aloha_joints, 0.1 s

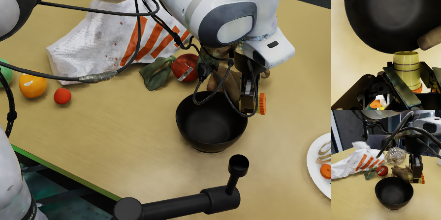R joints -27 2 -7 -126 -6 135 42, 454 -327 131, 3 -11 -99, 96 28 0, 40. Camera -214 -512 863, 56 34 -75, 52 -86 0
[-0.473, 0.031, -0.128, -2.208, -0.102, 2.349, 0.734, 0.47]

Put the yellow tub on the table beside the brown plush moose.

[-0.480, 0.226, -0.161, -1.957, -0.049, 2.243, 1.046, 0.00]
